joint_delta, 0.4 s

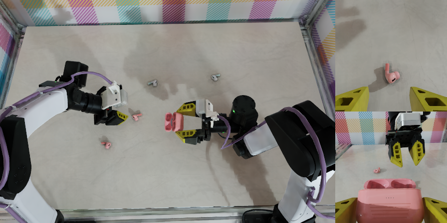R joints 20 113 31 73 -65 -7, 287 -39 104, 8 99 -7, 100 -9 -1, 60. L joints -9 107 65 -31 45 69, 352 132 64, 9 -74 -67, -99 -11 -1, 40. Camera -6 2 812, 42 -1 -91, -3 -100 -1

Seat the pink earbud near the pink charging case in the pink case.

R500500500500500500459 L505530495514520510501
